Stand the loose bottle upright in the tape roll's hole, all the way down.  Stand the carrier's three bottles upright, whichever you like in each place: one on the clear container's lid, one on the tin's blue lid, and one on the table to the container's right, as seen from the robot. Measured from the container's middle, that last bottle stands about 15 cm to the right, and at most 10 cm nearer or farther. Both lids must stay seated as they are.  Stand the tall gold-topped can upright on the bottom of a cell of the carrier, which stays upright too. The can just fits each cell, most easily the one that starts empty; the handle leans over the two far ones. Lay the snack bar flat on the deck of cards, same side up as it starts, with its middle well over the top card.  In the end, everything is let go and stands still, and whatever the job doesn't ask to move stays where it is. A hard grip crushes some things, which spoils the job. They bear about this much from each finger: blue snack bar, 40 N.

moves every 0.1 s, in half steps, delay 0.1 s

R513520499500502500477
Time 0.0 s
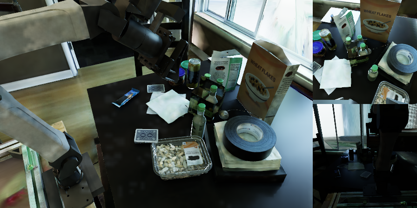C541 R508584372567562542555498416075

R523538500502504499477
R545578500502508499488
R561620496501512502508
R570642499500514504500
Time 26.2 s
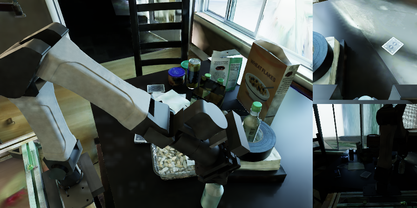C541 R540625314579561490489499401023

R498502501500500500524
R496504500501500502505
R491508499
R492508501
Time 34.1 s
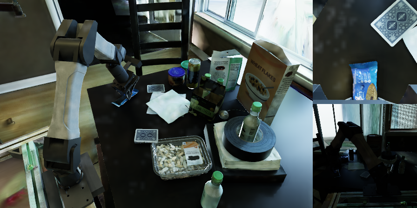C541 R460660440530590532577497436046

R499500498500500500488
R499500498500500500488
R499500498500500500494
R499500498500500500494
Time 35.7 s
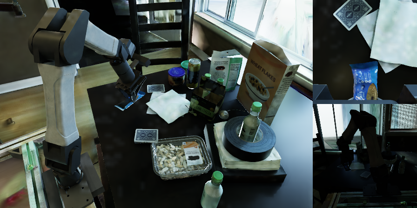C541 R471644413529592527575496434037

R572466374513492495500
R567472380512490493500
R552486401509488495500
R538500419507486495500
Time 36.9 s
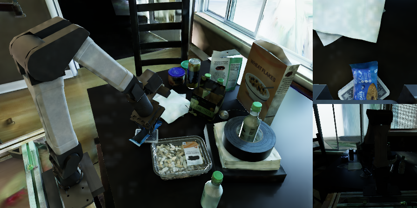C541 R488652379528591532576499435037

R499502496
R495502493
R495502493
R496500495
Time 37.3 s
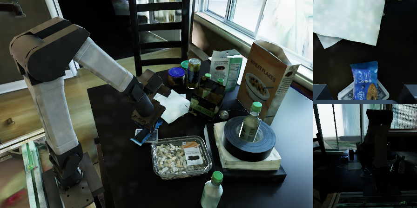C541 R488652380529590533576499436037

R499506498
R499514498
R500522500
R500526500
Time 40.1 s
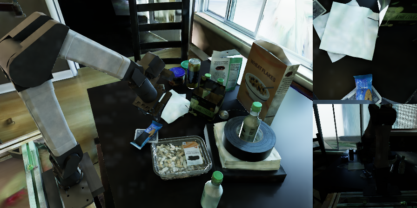C541 R494637385535586539576498435065

R514466548510500494500
R530470578518498487500
R553464610525500482500
R579446643535502474500
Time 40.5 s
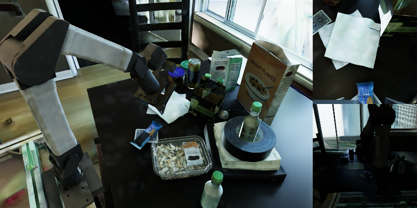C541 R497633391535584541578498437071

R594428661544502468500
R598420666547504465500
R600418665547504465500
R594420661545504466500
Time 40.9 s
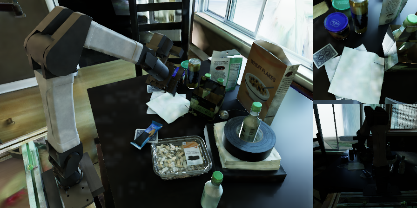C541 R510628413544571555579499438071

R592422655544504468500
R579430633542504469500
R567436613539506472500
R558460596529506480500
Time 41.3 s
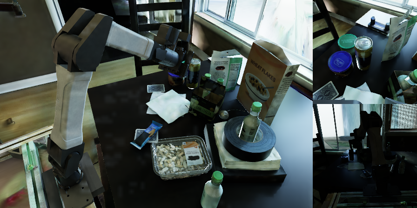C541 R523622435552552567580499440071

R556478590519506488500
R547494578512506493500
R537508563509506496500
R518504540506506498500
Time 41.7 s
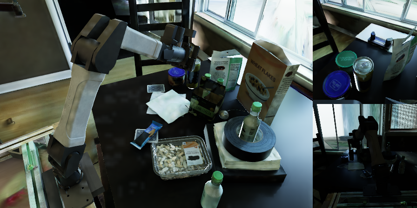C541 R532622447555544571580499439071

R508494527506506500500
R503482518506506498500
R503474518507506497500
R503474518506506498500
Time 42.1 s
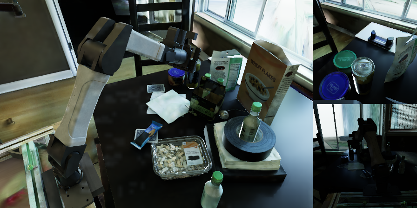C541 R533625449555544571579499439071

R501474519506504498500
R499480515506504498500
R498496507
R499508498
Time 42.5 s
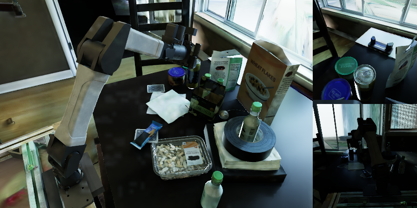C541 R534621451557541572579499438071

R500508496
R500508496
R500508496
R501508497
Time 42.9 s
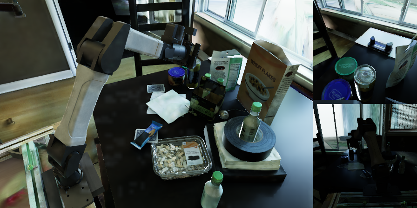C541 R534621452558541571578499437071

R501508497
R501506497
R499504498
hold
hold
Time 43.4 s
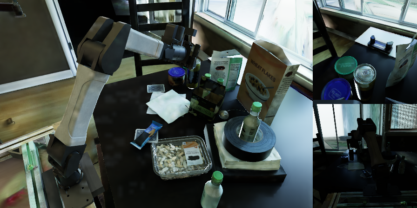C541 R534622451557541571578499437071

R512510515
R526520533
R540528553502500499500
R543534561
R535532551
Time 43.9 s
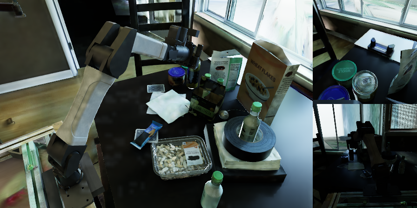C541 R539625458558539572578499437071

R528528541
R522526530495500504500
R520524529495500504500
R510520515493500505500
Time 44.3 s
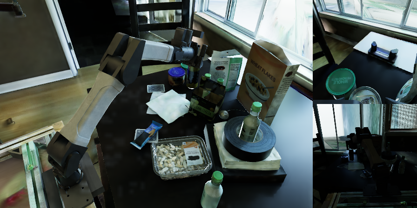C541 R545628466559537572578499437071

R499520503492500507500
R493516494492500507500
R493510494493500505500
R494506496495500504500
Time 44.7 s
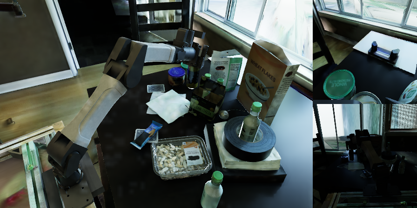C541 R546630468558538572578499437071

R495506498
R497504497
hold
R497504499
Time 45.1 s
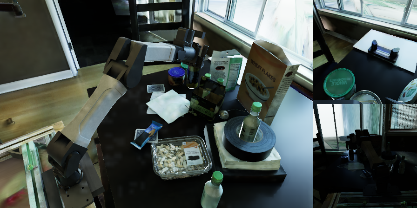C541 R546630467558539571578499437071

R497506499
hold
hold
hold
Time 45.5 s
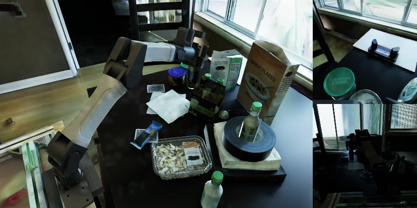C541 R546631467558540571578499437071

R498502501500500500460
R498502501500500500460
R500502500500500500460
R500502500500500500460
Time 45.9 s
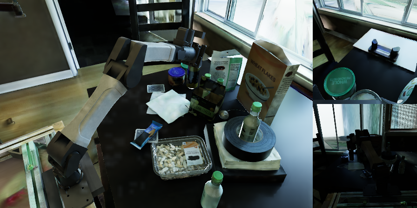C541 R546631467558540571578500437050

R500502500500500500460
R500502500500500500460
R503478503
R505452507
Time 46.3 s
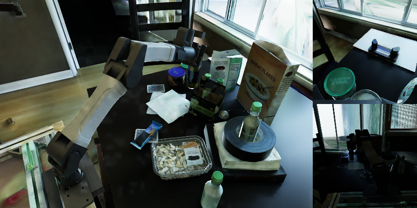C541 R546631467558540571578500437050

R503422503
R500394500
R488368485507500495490
R482344477514500491490
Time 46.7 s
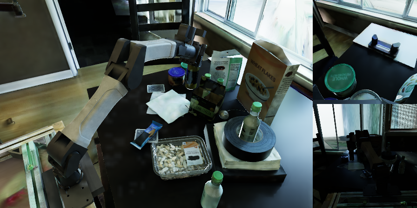C541 R544630466555547568578499437050

R462316450515500488490
R447272430518500487490
R442242422524500480490
R447222424533500474490
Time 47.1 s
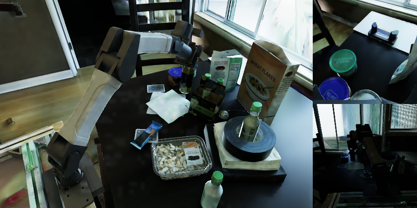C541 R536626455552557564578499437050

R454240415535500474490
R458276402531500475490
R462328380524502480490
R472366361521504483490
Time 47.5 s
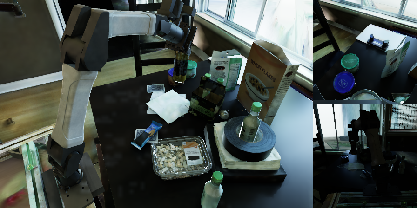C541 R526601440555551567578499437050

R480388353521504483490
R483392356523502481490
R485390394523498476490
R485388428522492474490
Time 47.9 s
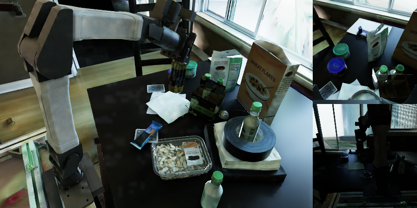C541 R522597415558553562572501431050

R491396471522490474490
R490412495519488478490
R491424505518488480490
R495428504516490481490
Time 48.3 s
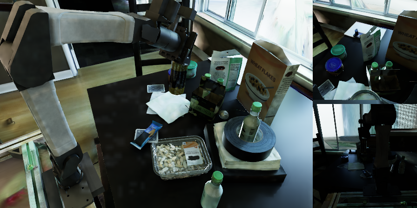C541 R521593408559550563572502431050

R495426504516492479490
R495426504516492479490
R497428503516494479490
R501434504516496481490
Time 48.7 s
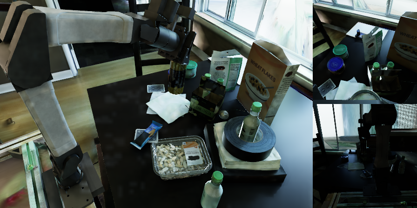C541 R520591408558549565574501433050

R507450508513496484490
R510472509509498490490
R507494508
R505504502
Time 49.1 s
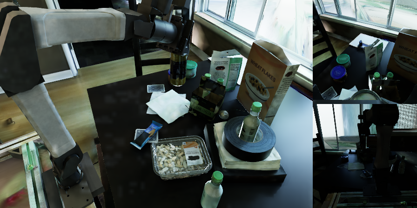C541 R520583409560540569576500435050

R504508500
R504508499
R504508499
R502508499
R502508499
R502508499
R502508499
R502508499
R502508499
R503508501
R501508502
R501508502
R500504500
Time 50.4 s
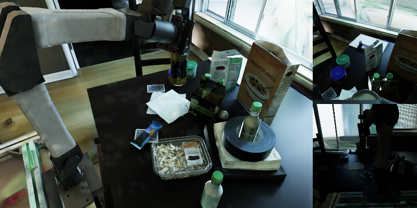C541 R521583409560539569575500434050

hold
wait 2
R523502508
R546504514
R581504527
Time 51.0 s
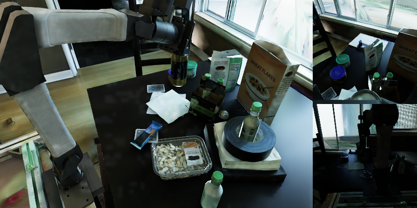C541 R522585409560541569575500434050

R606486536
R603470540505498492490
R585464538506496489490
R556474530507494491490
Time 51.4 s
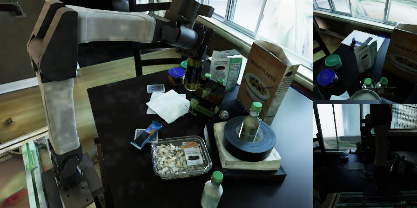C541 R537591413561544566573501432050

R539488528506492493490
R526502524504494494490
R524508523503494492490
R521504520505496492490
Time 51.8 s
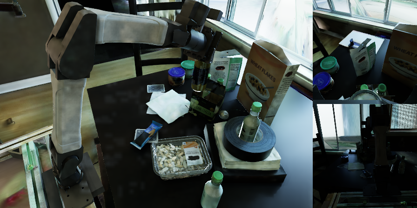C541 R543596415560545566574502432050

R519504521506496489490
R513496517507496491490
R506496510504496494490
R503498507503496497490
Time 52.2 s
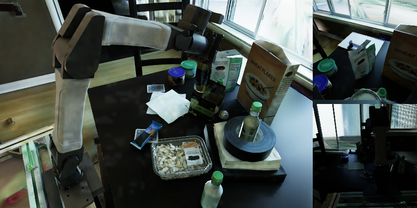C541 R546598417561542567574501433050

R500496506
R500496506
R500498504
hold
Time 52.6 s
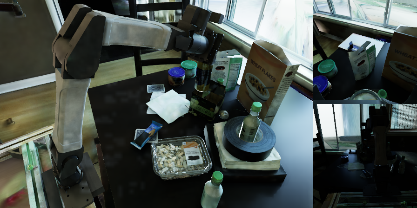C541 R546597418561541568574501433050

hold
R501506502
R501512502
R501516502
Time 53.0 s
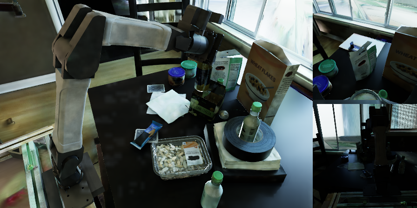C541 R546598418560540569575501434050

R501518502
R503516501
R503514501
R503514501
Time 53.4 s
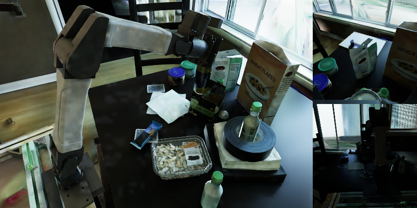C541 R545601418560541569575501434050

R503514501
R502518499
R501526497
R500530496
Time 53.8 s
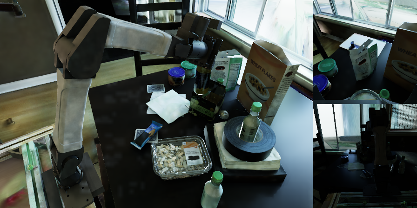C541 R546602419560538570575501434050

R499536496
R498542494493502505490
R497548493493502505490
R496554491492502507490
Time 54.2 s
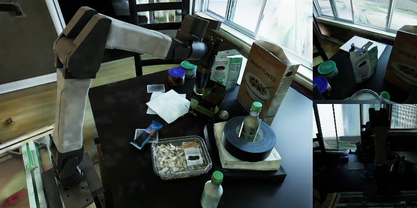C541 R546601420561535571576500435050

R496560491490502508490
R496566489489504511490
R495572487487504511490
R492578486486504514490
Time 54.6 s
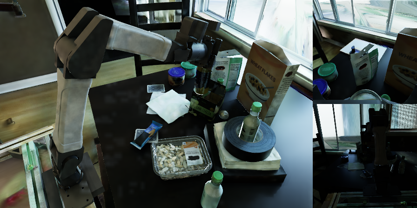C541 R547601420561532572576500436050

R492584484486504514490
R491590482484506515490
R500500500500500500490
R500500500500500500490
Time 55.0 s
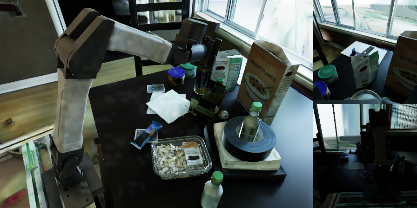C541 R547601421561529574577500436050

R499504498
R499506498
R499500496502500499490
R497494493504498499490
R496490489506498498490
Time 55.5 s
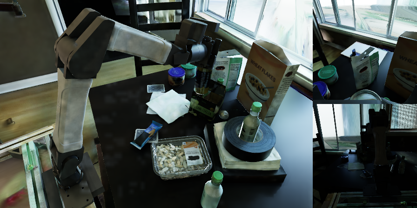C541 R547601421561527574577500437050

R494484485506498498490
R492480479
R490476474
R491476476
